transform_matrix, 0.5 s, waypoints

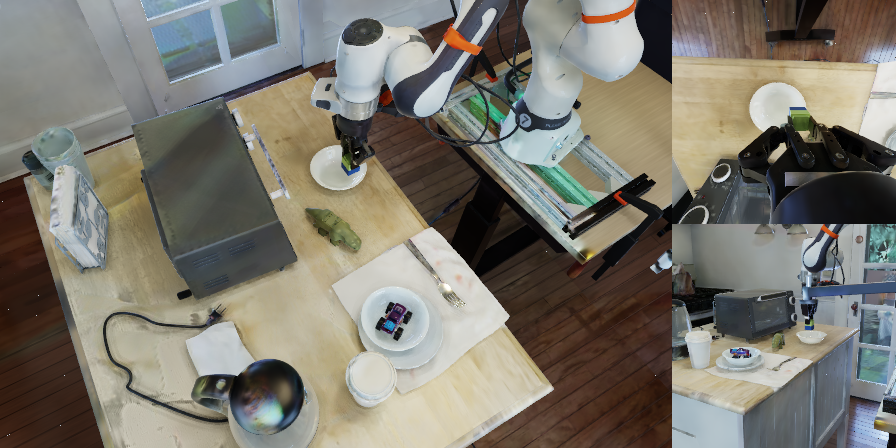R 462 -132 105, 2 -2 -100, 3 100 -2, 31. Camera 898 475 1015, -29 -45 -85, -84 54 1
matrix: -0.999 0.026 0.024 0.462 0.026 0.999 -0.021 -0.132 -0.025 -0.021 -0.999 0.105; gripper: 0.031

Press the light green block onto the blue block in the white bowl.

matrix: -1.000 0.023 0.003 0.469 0.023 1.000 -0.002 -0.174 -0.003 -0.002 -1.000 0.077; gripper: 0.000
